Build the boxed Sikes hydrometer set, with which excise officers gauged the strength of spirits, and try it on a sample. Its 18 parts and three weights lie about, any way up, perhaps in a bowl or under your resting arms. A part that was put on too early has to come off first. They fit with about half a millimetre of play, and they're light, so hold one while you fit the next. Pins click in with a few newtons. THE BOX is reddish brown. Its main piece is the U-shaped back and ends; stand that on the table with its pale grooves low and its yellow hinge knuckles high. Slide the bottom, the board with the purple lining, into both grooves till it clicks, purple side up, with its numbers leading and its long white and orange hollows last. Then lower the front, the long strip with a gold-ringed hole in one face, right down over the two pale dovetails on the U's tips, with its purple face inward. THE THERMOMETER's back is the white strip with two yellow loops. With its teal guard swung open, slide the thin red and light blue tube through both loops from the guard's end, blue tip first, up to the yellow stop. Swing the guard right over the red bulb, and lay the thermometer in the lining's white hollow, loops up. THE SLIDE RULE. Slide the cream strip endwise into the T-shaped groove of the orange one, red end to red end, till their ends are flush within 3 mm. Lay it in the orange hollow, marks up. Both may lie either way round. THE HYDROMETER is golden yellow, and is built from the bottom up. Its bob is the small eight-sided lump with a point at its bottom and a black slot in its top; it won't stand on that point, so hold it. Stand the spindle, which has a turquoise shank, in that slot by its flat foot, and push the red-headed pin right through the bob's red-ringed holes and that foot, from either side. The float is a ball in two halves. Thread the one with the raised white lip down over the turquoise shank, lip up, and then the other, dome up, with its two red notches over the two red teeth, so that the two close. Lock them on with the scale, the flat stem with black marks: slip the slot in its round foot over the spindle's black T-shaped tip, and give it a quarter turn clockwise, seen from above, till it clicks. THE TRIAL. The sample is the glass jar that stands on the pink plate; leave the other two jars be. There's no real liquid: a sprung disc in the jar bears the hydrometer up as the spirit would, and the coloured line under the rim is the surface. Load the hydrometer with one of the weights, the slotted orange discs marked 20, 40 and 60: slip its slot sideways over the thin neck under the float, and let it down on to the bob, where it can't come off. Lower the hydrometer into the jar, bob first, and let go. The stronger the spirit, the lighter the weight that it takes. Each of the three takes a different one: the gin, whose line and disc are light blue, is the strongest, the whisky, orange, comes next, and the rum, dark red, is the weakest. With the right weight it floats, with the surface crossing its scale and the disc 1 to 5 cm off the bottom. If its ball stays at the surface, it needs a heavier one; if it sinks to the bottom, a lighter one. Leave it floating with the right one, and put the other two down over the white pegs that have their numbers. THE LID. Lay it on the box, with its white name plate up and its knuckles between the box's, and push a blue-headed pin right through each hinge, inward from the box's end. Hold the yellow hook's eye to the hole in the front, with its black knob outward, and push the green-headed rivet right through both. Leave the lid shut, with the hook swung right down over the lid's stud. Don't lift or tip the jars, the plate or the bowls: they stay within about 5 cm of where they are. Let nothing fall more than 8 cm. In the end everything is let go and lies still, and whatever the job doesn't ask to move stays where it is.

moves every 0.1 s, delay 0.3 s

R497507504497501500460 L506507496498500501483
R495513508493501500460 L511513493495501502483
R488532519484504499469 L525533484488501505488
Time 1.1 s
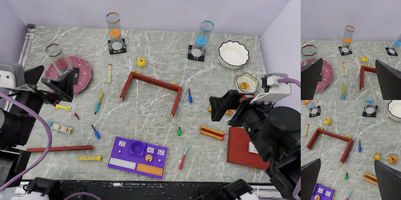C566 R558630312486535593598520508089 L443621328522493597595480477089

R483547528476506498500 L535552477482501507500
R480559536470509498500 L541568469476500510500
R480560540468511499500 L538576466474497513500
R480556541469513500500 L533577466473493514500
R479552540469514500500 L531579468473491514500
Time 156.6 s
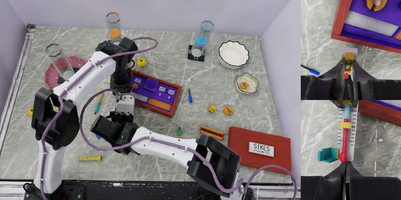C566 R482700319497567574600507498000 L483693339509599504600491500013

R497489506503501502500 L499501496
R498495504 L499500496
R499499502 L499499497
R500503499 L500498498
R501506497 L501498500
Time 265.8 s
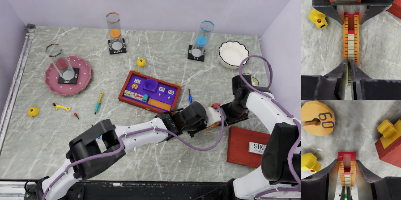C566 R581708320509600503531500405028 L562703315577559525531500405007

R499499502 L494509497498500504500
L494509497498500504500
L494509497498500503500
L493503497499500502500
L491497497500500501500
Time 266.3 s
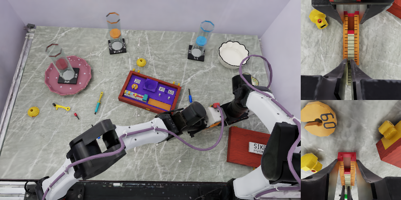C566 R581708320509600503532500405028 L562703315577559525531500405007

R499500500501500500514 L485494492498500505500
R499500500501500500507 L479493486496501510500
R499500500501500499506 L471492482493500518500
L465493480491500524500
R501502498498500503500 L468494485491500523500
R502502498496500508500 L473495487493500519500
R501503498494500513500 L487497492497501510500
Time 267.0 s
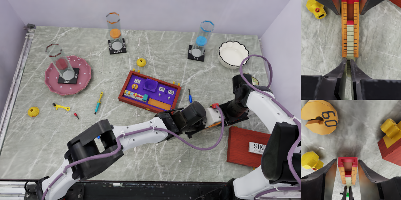C566 R580707320507600503531501405035 L556704313567570522532499405007

R500505496492498516500 L499497498501502503500
R496507492491497515500 L507494501503502498500
R493506489491496514500 L509497501503502497500
R493503489493496509479 L509496501503502497500
R494502490494496506479 L509496501503502497500
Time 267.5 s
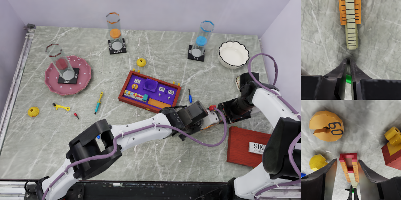C566 R582708323495600502528504404035 L547708309552584517534498406007

R495502490495496504484 L509496501503502497500
R496503491496497503485 L509496501503502496500
R497503491496498502485 L509496501503503496500
R497504491495498502490 L509496501503502497500
R498504491496498501490 L509496501503502497500
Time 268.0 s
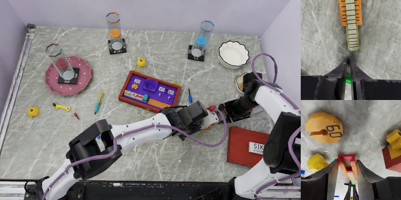C566 R581708322489599500530503405029 L547708309552584517534498406007

R498503493496499501490 L509496501503502497500
R499502495 L509496501503502496500
R500502495 L509496501503502497500
R500502496 L509496501503502496500
R500502496 L509496501503502496500
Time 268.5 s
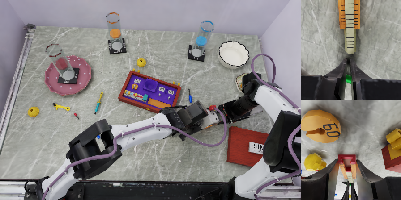C566 R581708321487599498531502405028 L547708309552584517534498406007

R500501496 L509496501503502496500
R500501496 L509496501503502497500
R499501496 L509496501503502497500
R500501496 L509496501503502496500
R500501497 L509496501503502496500
R500501497 L509496501503502497500
R500501498 L509496501503502497500
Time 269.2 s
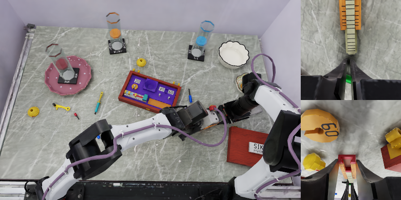C566 R580708321487599497531501405028 L547708309552584517534498406007

R500501498 L509496501503502497500
L509496501503502496500
L509496501503502496500
L509496501503502497500
L509496501503503497500
L509496501503502497500
L509496501503502496500
L509496501503502497500
L509496501503503497500
L509496501503502497500
L509496501503502496500
L509496501503502496500
L511496499503503497500
L512497498503503497500
L514496499503503497500
L516496500503503496500
L518496501503502496500
L519497502503502497500
L521496503502502497500
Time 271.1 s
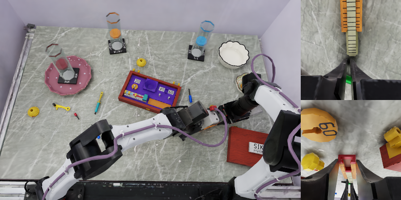C566 R580708320486599496531501405028 L548708310551584518534499406007

L521497504502502497500
L521497504502502496500
L521497504502502496500
L519497503502502496500
L519497503502502496500
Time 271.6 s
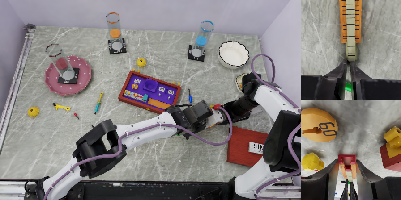C566 R580708320486599496531501405028 L552708311551584518534499406007

L519497502503502496500
L518497502503502496500
L519497502503502496500
L518496502503502496500
L517497501503502495500
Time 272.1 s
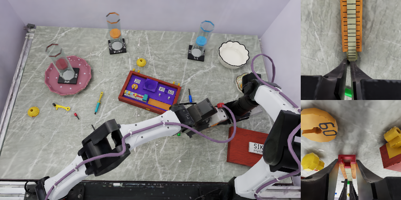C566 R580708320486599496531501405028 L555708312551584518534499406007

L515497500502502495500
L514497500502502495500
L514497500503502495500
L514497500503502495500
L514497500503502495500
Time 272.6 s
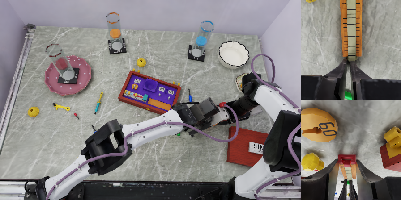C566 R580708320486599496531501405028 L556708313550585518534499406007

L514497500503502495500
L514497500503502495500
L514495500503502495500
L514493500503502495500
L514494500503502495500
L514494500503502495500
L514494500503502495500
L514494500503502495500
L514494500503502495500
L514494500503502495500
L514494500503502495500
L514494500503502495500
L514494500503502495500
L514494500503502495500
L514494500503502495500
L514494500503502495500
L514494500503502495500
L514494500503502495500
L513492499503502495500
L512490498503502495500
L512490498503502495500
L512490498503502495500
L512490498503502495500
L512490498503503495500
L512490498503502495500
L512490498503502495500
L512491498503502495500
L512490498503502495500
L512490498503502495500
L512490498503503495500
L512490498503503495500
L512490498503502495500
R500500500 L512490498503502495500
R500498500 L512490498503502495500
R500498500 L512490498503502495500
R500498500 L512490498503502495500
R498498500 L512491498503502495500
R495498499 L512490498503503495500
R494498498 L512490498503503495500
R493498498 L512490498503502495500
R492499497 L512490498502502495500
R490499497 L512490498502502495500
R491499497 L512490498503502495500
R491499497 L512490498503503495500
